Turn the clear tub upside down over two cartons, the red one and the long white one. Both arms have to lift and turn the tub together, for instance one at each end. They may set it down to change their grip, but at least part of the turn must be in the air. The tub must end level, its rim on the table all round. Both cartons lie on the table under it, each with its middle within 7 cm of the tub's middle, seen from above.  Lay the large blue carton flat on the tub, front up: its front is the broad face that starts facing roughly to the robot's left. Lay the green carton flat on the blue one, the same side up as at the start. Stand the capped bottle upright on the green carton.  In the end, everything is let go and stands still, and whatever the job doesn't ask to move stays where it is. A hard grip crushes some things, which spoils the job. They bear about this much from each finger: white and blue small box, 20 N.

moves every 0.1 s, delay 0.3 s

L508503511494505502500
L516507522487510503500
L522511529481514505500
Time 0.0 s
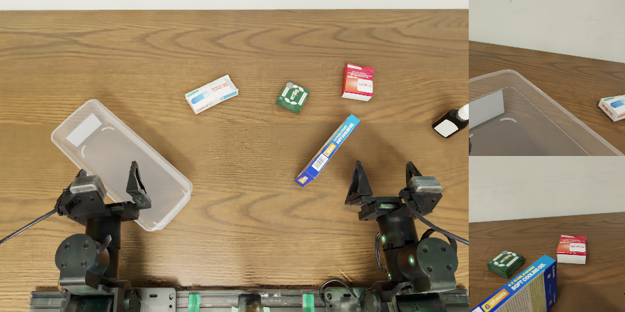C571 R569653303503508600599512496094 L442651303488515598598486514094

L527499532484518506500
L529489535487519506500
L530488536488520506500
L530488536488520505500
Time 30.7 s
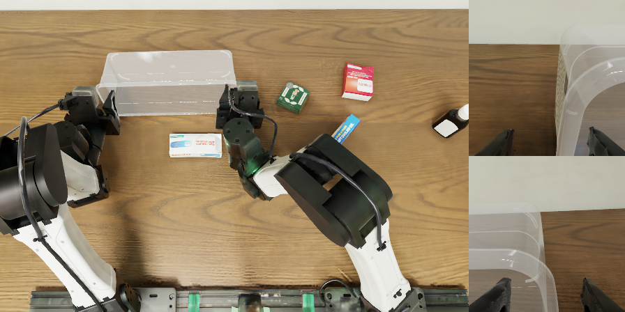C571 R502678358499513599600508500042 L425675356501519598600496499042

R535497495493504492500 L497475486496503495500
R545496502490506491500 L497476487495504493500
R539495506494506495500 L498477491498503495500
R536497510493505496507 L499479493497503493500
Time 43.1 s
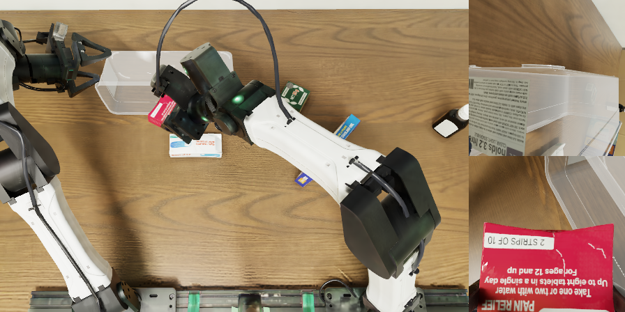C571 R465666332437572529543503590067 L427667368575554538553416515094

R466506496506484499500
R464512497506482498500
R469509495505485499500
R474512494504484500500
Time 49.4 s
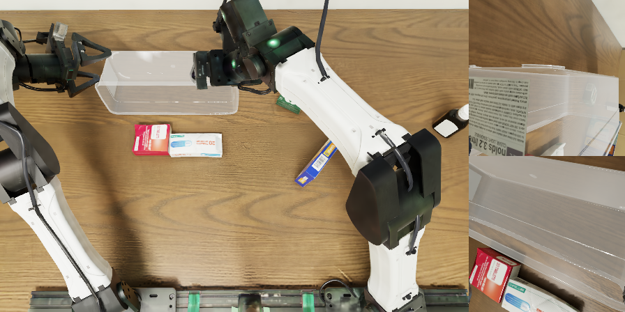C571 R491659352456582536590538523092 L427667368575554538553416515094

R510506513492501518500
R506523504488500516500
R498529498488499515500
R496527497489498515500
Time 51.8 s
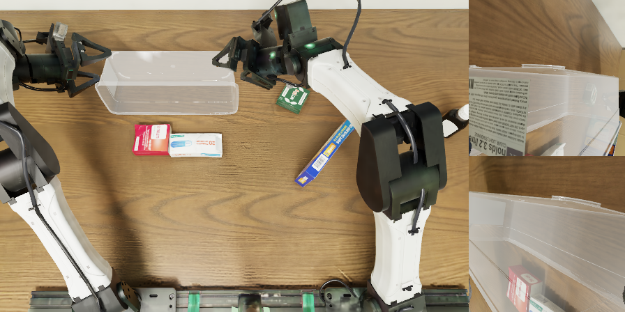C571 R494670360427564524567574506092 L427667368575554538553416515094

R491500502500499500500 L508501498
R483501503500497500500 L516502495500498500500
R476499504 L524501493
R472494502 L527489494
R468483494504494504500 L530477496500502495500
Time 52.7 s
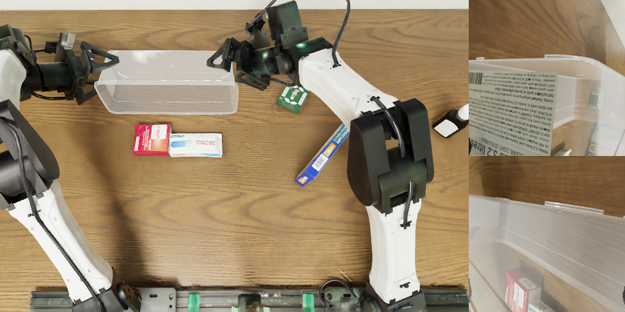C571 R491673361427565523567574505092 L430672366573556539553417519094

R462444455520481508500 L543438482523515492500
R462443456517481508500 L541441486522513492500
R459445463514482508500 L538451493518511490500
R458450459517481508500 L536461487519511491500
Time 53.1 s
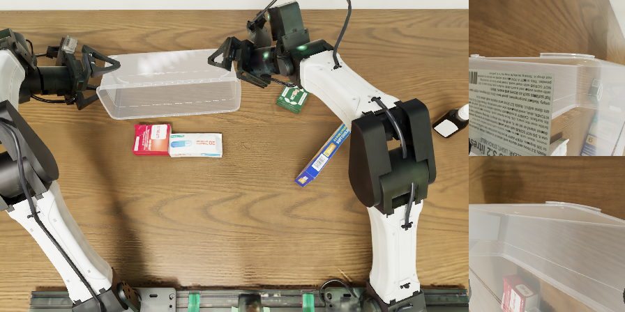C571 R493673361428563528568573511092 L432669361575556536554417517094

R458458459514481508500 L536470488515510490500
R458456451518480507500 L535465481520512492500
R458453457516481509500 L535463487519511491500
R459454460512481508500 L535464492516510490500
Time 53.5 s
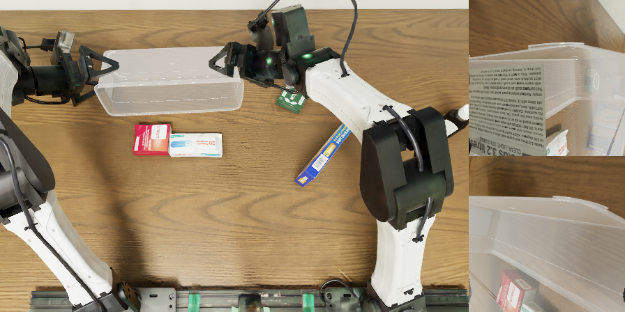C571 R493670358428562532569569520092 L433664358575554538557418504094

R459456457516480508500 L534467488520511492500
R459459458514480508500 L534470488517510491500
R460460449518479507500 L533469481521512494500
R460458456516480508500 L532468487519510492500
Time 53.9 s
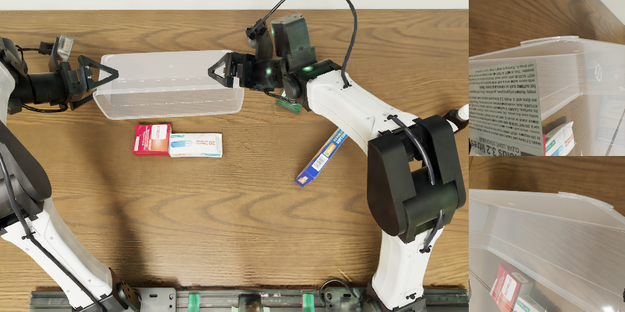C571 R493668355428559537569566529092 L434662355575553541560421492094

R461461449519479507500 L532471481523512494500
R462463446523478506500 L531474476526513496500
R462465450519479506500 L531474480522512494500
R463468449520479505500 L530476480525512496500
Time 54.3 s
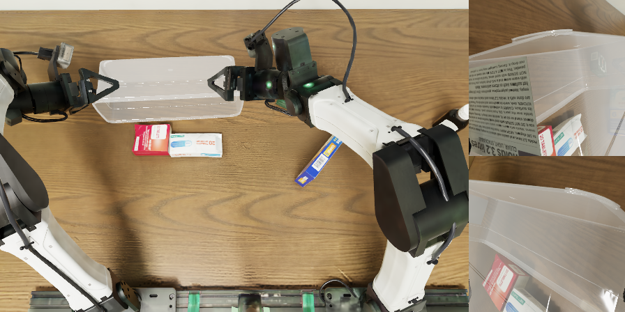C571 R493668351428556541569561540092 L434662350574551543564425480094

R465470448524478504500 L530479477528513497500
R467476441526478503500 L529484470529514499500
R466478440528477502500 L527486469531515501500
R469482441528478501500 L525490469532515502500
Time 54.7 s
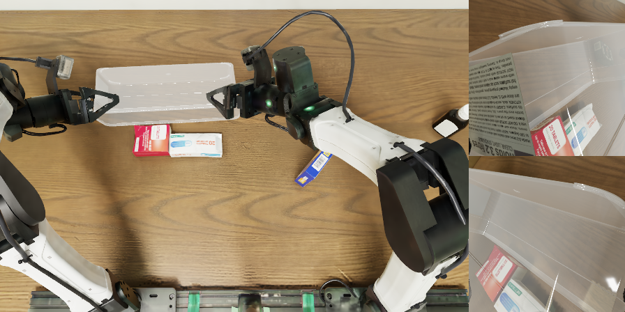C571 R493669343427550546568551553092 L435663342573549547567435464094

R470485442528479500500 L524493469533515504500
R472487444528480499500 L523495470534515505500
R473491445527480498500 L522495472534514506500
R475493449527481497500 L521497474534514507500
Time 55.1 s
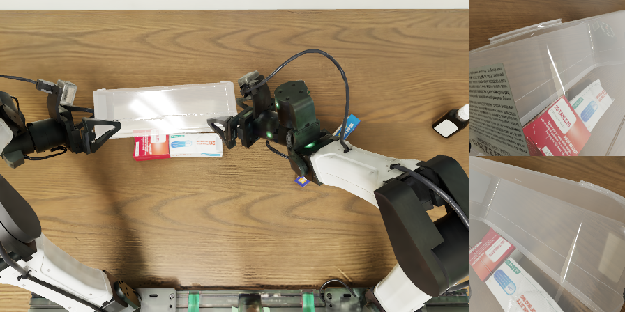C571 R493672334426541552566532568092 L435667331573546550568451446094

R476496451527481496500 L519499475534514508500
R476500453526482496500 L518502476532514508500
R477507456524483495500 L517504477531513508500
R477515460515485496500 L519507481521509502500
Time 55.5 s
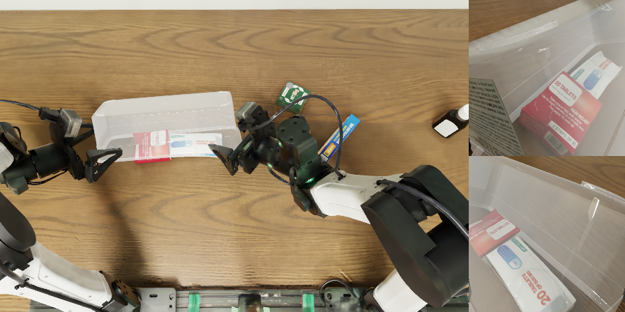C571 R494675325425532558563510577092 L436671321573542554567474430094

R478516465508486497500 L521509485511506496500
R477510470504487500500 L521509488504503492500
R476506472502487501500 L521507490501503492500
R476507472500487501500 L521509490498503492500
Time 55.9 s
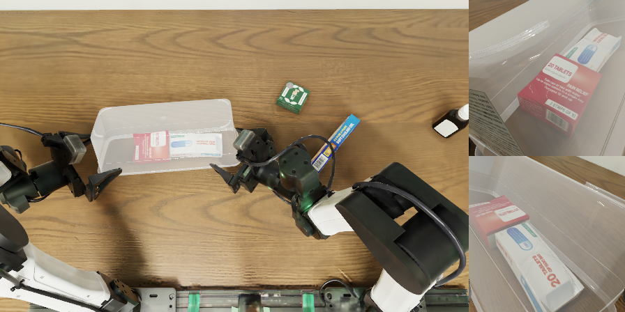C571 R494680319425525561561493579092 L435674315572538557564495423094

R476505473500487502500 L521509490498503493500
R476501475500487503500 L520508491498502493500
R476499476500487503500 L520508491497502493500
R475498476501487504500 L519507491497502492500
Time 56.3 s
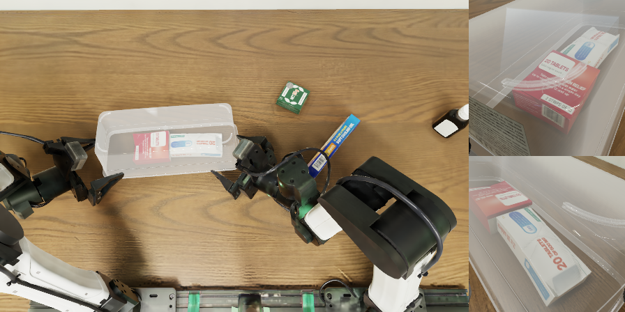C571 R495685317426527562562492578092 L436677313573536558564494423094

R475498477501487504500 L519508491496502492500
R476499476500487503500 L519506491497502493500
R476498476499486503500 L519506491496503494500
R476498476499486502500 L519506491496503494500
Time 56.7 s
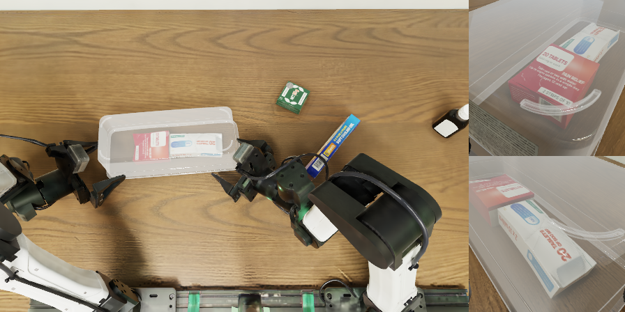C571 R494686317426525562562492578092 L436679313573535559564492424094

R476498476499486502500 L519506491496503495500
R476498476499486502500 L519506491496503495500
R476498476498486502500 L519506490496503496500
R476498476498486502500 L519506490496503496500
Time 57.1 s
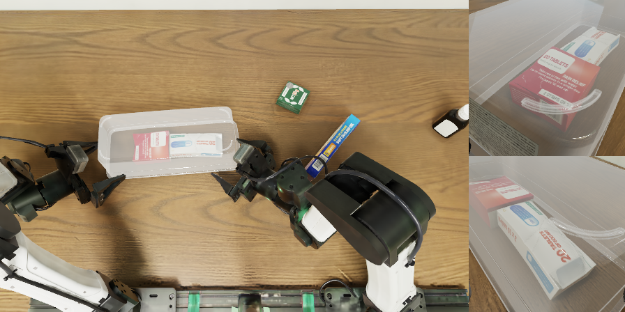C571 R494686317426525562563491578092 L436679313573533559565492424094

R476498476499486502500 L519506490495503495500
R476498476499486502500 L519506490495503496500
R476498476498486502500 L519506490495503496500
R487498487499493501500 L509502494497502497500
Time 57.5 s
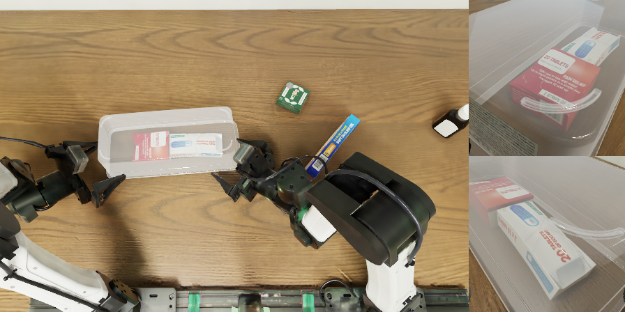C571 R494686317426525562563491578092 L436679313573533560565492424094

R499497497500500500500 L500499498499501499500
R502498501500503500500 L496498500500500500500
R505489502500506500500 L489496501
R508479504500509500500 L483493500
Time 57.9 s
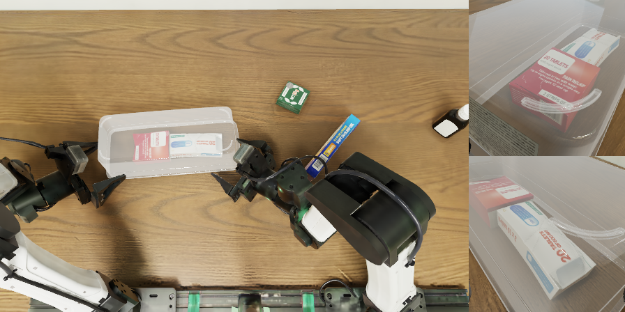C571 R494686317426525562563492578092 L436678313574533559565490425094

R507465505497511501500 L483479499502502505500
R503452507496513503500 L487466499502504509500
R503453508494513504500 L494457501503506512500
R504459509494514505500 L496452503504507516500
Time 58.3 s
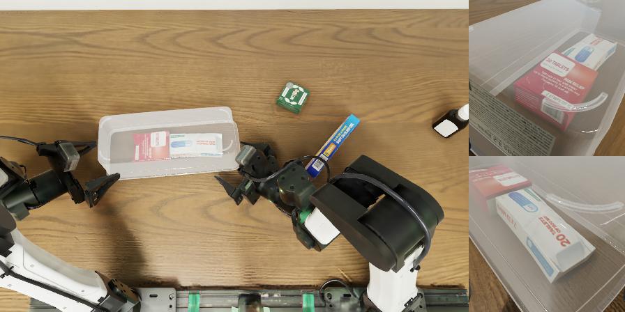C571 R497687315430532563565494575092 L432675313574532559565485425094

R504462511493514505500 L499452503503507516500
R499466511497511506500 L501467501501506512500
R500463512498511506500 L515475505500506511500
R504467510495512504500 L528478509498507511500
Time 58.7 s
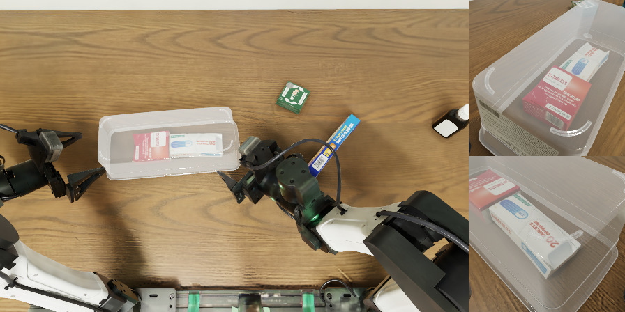C571 R501681314438544565573502568092 L429661313574539555563491423094

R507464510494513505500 L536474511497507511500
R507460513495513506500 L539481511495505510500
R509462513494513506500 L540492512495504510500
R511465513494513505500 L543501511492503508500
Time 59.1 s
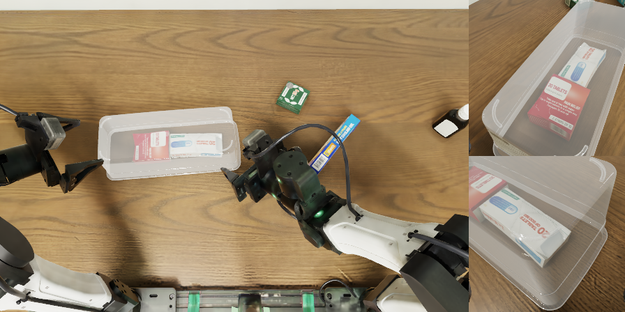C571 R503678314444552565579509560092 L436654316573548549556499417094

R508467515498512505500 L533504502491501504500
R509468515499512505500 L532508501490500504500
R512471513496512504500 L535510504493501506500
R516470514495513504500 L542511506493503508500
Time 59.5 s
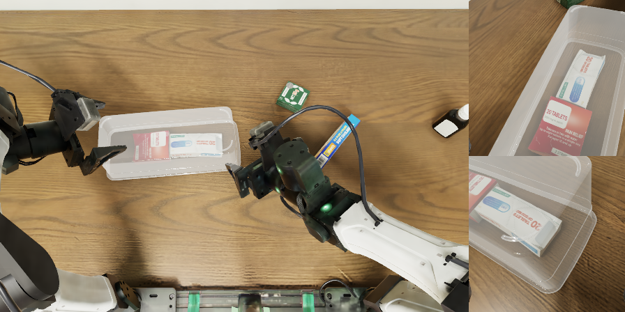C571 R507674313450560562584517551092 L449653321571556543549504413094

R509468515499511505500 L532508501493501506500
R509469513499510504495 L530508502494499506500
R511472511496510503495 L532509505495499507500
R515471512495512503500 L540509506494500508500
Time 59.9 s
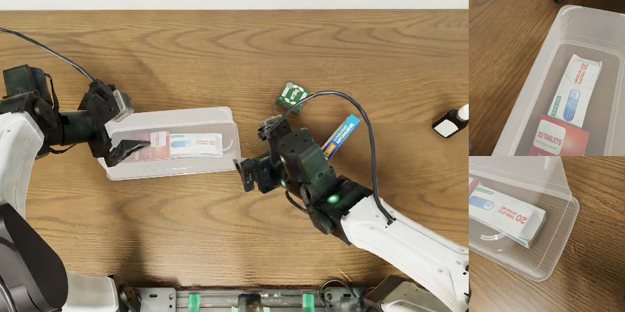C571 R511673314457567560589521541092 L459657325568563537545504411094

R508469513499510505500 L529507502494499506500
R508470512499509505495 L528508505495494505500
R511473510496510504495 L531508511496490504500
R514474510494511503500 L539511510494488502500
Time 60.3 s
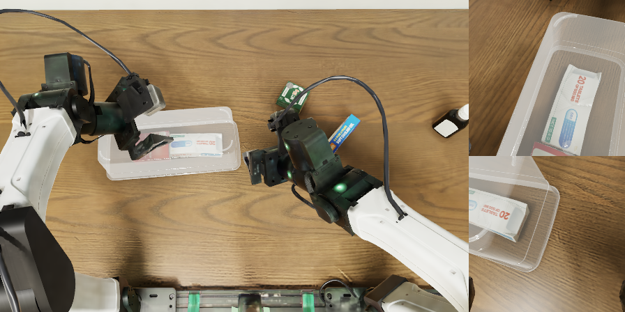C571 R516672314463574556593524529088 L471660327564569532542504409094

R508473510498508504500 L528512502492489501500
R507475510498508504495 L526513503491487501500
R510479508495508503495 L529514506492486502500
R513479509493510503500 L538517508492486502500
